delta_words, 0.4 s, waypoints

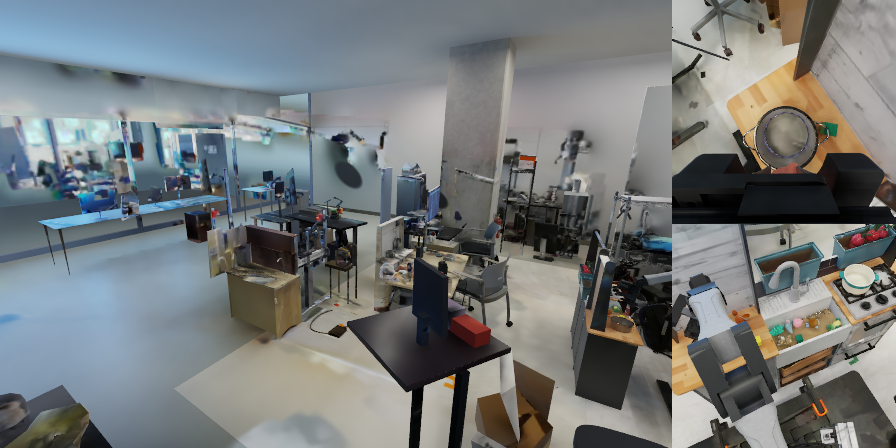R 2093 1203 2075, -39 89 -22, -41 5 91, 36. Camera 1475, 0 25 97, 100 0 0

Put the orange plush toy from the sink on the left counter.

R left 72 up 41 near 130 tipaway 1 ccw 7 close 4
